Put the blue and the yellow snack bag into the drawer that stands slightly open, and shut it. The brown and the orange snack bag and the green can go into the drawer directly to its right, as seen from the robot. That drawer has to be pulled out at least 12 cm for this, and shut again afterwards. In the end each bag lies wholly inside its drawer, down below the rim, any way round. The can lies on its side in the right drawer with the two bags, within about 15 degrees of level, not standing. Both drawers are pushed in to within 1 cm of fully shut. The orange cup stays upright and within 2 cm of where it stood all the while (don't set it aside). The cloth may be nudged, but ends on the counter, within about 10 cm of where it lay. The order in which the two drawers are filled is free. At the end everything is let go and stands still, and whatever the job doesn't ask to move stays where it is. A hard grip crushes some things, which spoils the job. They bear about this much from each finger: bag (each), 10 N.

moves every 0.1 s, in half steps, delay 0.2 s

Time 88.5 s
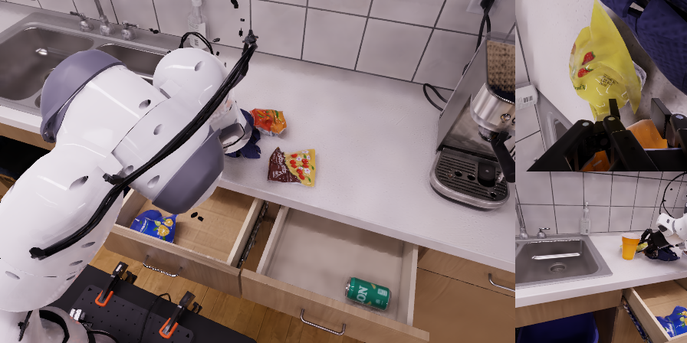C551 R457678451504563578481577439036e466573321

R495522526e535548504
R497522522501504504500
R500522517501504504500
R503520515501506504500
R502516516501506504500
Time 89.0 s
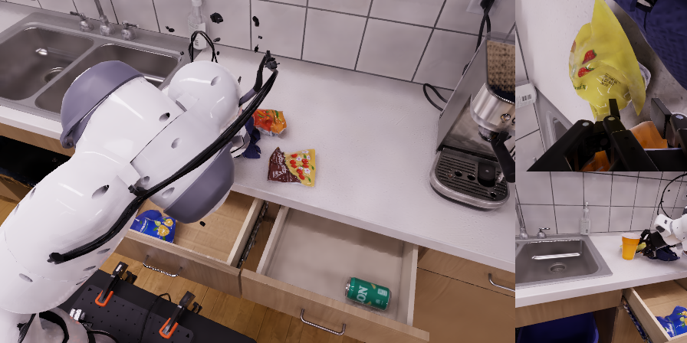C551 R457679453502563578482577439036e469576321

R501514514500506503500
R498514511
R499512508
R498508507
R498502504
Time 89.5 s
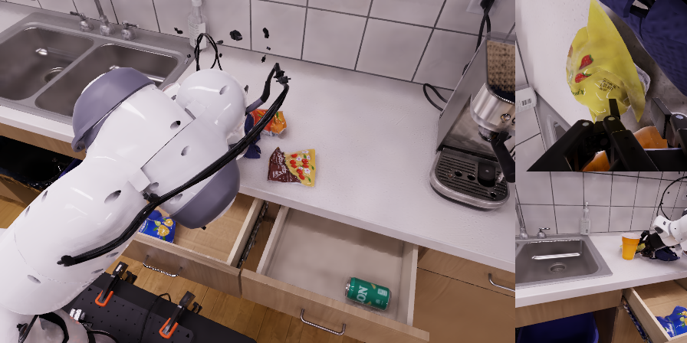C551 R457681454503563578479576439036e470579321

hold
hold
hold
hold
R502500496
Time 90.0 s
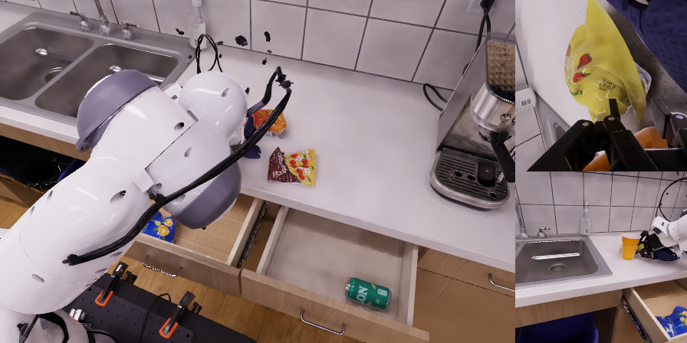C551 R457681455503563578479576439036e471580321

R502500496
R502500496
R502500496
R502500496
hold
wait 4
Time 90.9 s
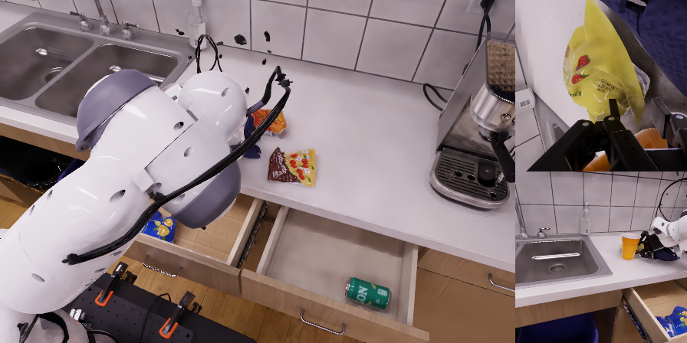C551 R457682455504563578479576439036e471580321

hold
hold
R498502497
R498502497
R498502497500500503479
R498502497501500502479
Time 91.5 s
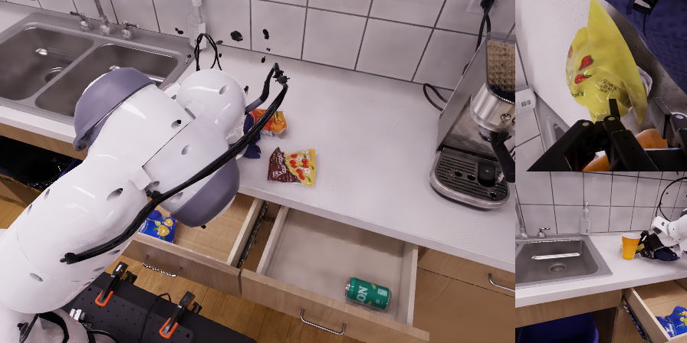C551 R457681455504563578479577439036e470579322

R498500497501500502482
R498500497501500502491
hold
hold
hold
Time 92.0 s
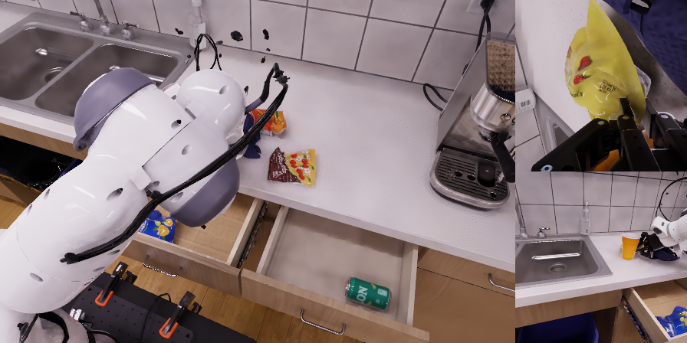C551 R457682455504563578479576439015e470579321

hold
hold
hold
hold
hold
R501500504
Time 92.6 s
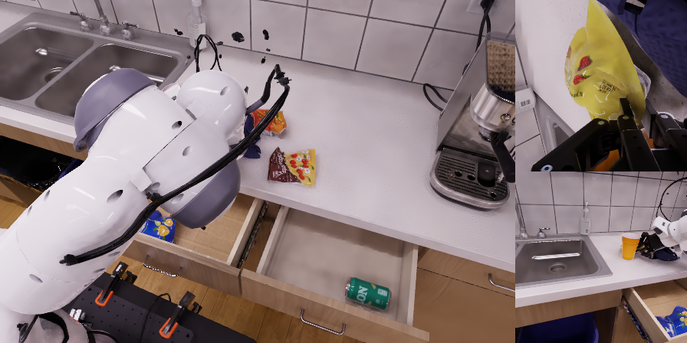C551 R457681454503563578479576439015e470579321

R501490504
R504480505
R505472504
R507466502
R508462501499502498500e493480488
R509460498498504497500e489474485
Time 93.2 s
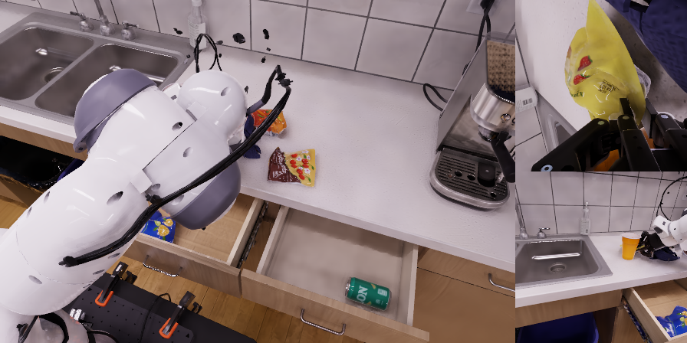C551 R457680455503562578479577440015e470578320

R510458493497508492500
R512458489495510486500
R518452487496516481500
R519446486495520476500
R521442485494522475500
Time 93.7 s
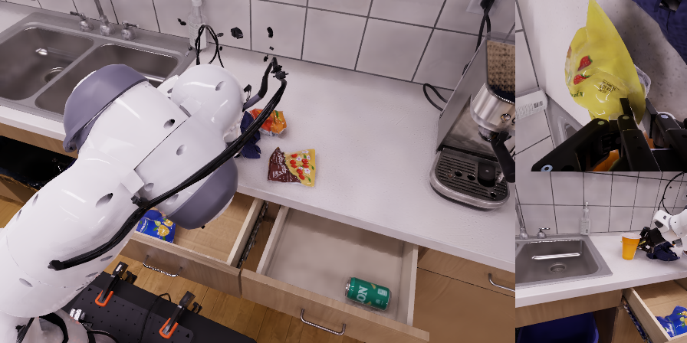C551 R458674455508562578476577441015e468574318

R521440485493522473500
R519446486494518475500
R521452487493516478500
R519468489494512482500
R517480490495508486500
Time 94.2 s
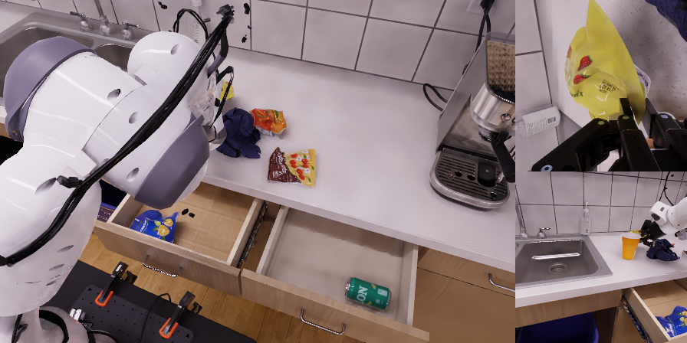C551 R460665454523561575477579443015e460564317

R515490494496504491500
R512494496495502494500
R512496499496502495500
R510494500496502495500
R507492502496502495500
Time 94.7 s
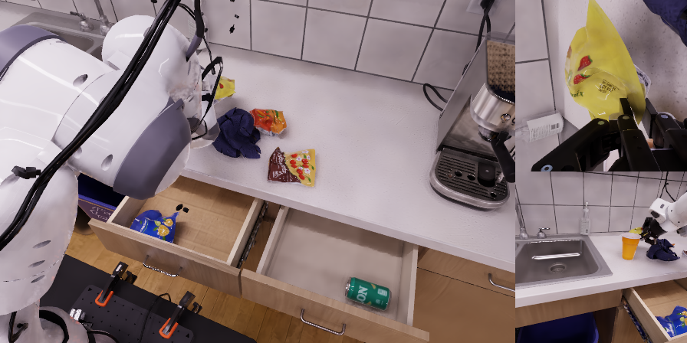C551 R461664452528561574478579443015e455560317

R502492503
R501492504
R500496503
hold
R503504500
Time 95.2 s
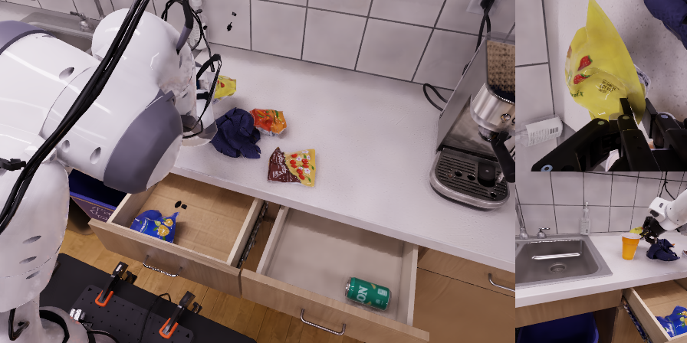C551 R462662452530562573480579442015e454559317

R503506500
R500504500
R497504502
R497504502
R497504502
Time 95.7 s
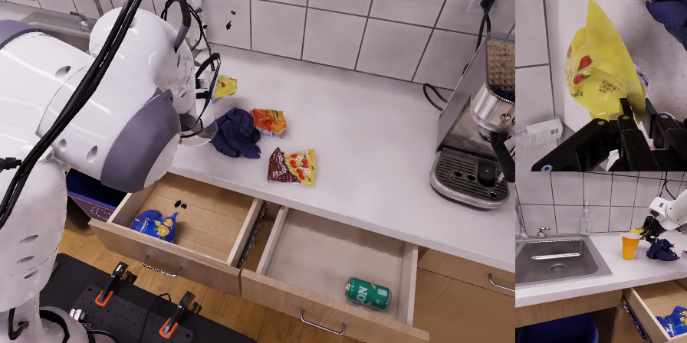C551 R463662452530562573480579442015e452559318

R497504502
R497504502
R497504502e481494511
R497502502e456486525
R497500502e429478535
R498484504e408470537
R501470504e396466534
R501468502
R500478497
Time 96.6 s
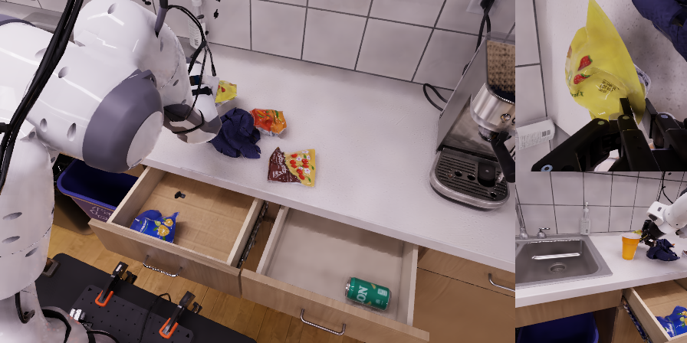C551 R462666453529563572479578441015e445557322

R501500492
R506524488
R506534488
R500530493
R493520500
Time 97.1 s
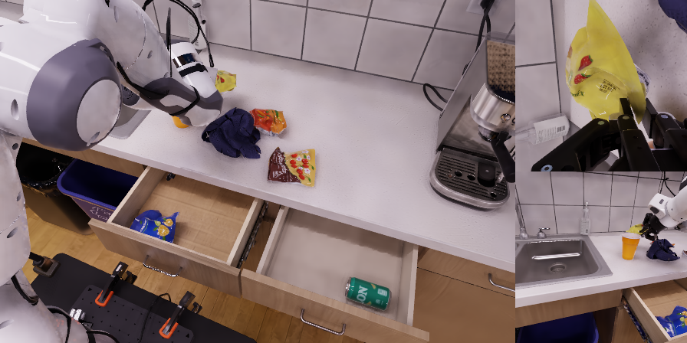C551 R463660452530561573480579442015e437554324

R492510506
R495502506
R500496507
R505494506
R505494506
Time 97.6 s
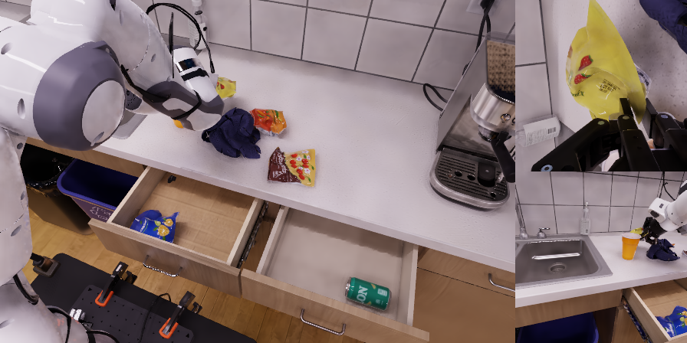C551 R461664452529563572479578441015e437555325

R505494506
R504496505
hold
hold
hold
hold
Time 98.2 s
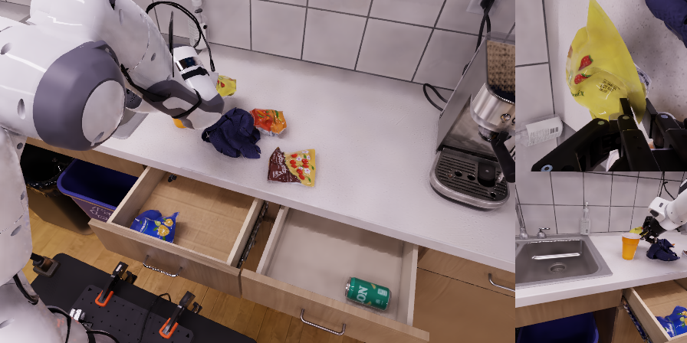C551 R462663453529562573479579442015e437555324

R508492497503504500500
R518480494504510502500
R530462483505518504500
R539446472506526505500
R534442448508534504500
R526442427508540504500
R510458399508544501500
R499472380507546500500
